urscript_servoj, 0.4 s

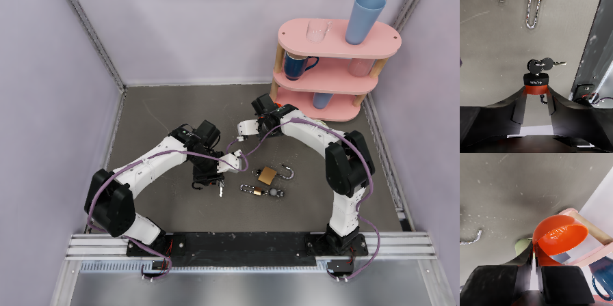R joints 32 110 86 -42 13 -69, 411 -126 109, 44 3 -90, 89 14 44, 5. L joints -36 86 66 -60 18 52, 209 124 116, -5 -34 -94, -100 2 5, 42. Camera -162 18 949, 49 3 -87, 0 -100 -4
servoj([0.5642, 1.9125, 1.5035, -0.7345, 0.2273, -1.2056]) # right
rq_move(242) # right
servoj([-0.6370, 1.5024, 1.1536, -1.0433, 0.3076, 0.9152]) # left
rq_move(137) # left

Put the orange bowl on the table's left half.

servoj([0.6918, 1.9722, 1.6219, -0.8662, 0.1636, -1.3011]) # right
rq_move(255) # right
servoj([-0.4168, 1.4300, 1.2067, -1.2351, 0.3242, 0.8960]) # left
rq_move(255) # left
